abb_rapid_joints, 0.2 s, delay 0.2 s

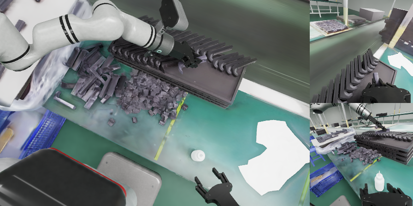R joints -34 71 -94 -99 -54 -62 88, 194 -263 115, 46 67 -58, 76 -63 -14, 60. L joints -70 -95 121 56 93 44 -168, 511 -76 184, 37 -65 -66, -78 -61 16, 12. Camera 176 -93 763, 24 12 -96, 45 -89 0
T_ROB_R: MoveAbsJ [-34.3,71.1,-94.1,-98.7,-54.4,-61.7,88.5], vmax, fine, tool0;
T_ROB_R: g_MoveTo 60.0;
T_ROB_L: MoveAbsJ [-69.8,-94.8,121.2,56.2,92.9,44.5,-168.3], vmax, fine, tool0;
T_ROB_L: g_MoveTo 12.3;

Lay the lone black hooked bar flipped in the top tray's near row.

T_ROB_R: MoveAbsJ [-32.7,74.1,-96.0,-96.9,-61.4,-56.5,83.3], vmax, fine, tool0;
T_ROB_R: g_MoveTo 59.7;
T_ROB_L: MoveAbsJ [-76.4,-97.9,125.0,49.8,96.8,45.5,-167.2], vmax, fine, tool0;
T_ROB_L: g_MoveTo 0.0;
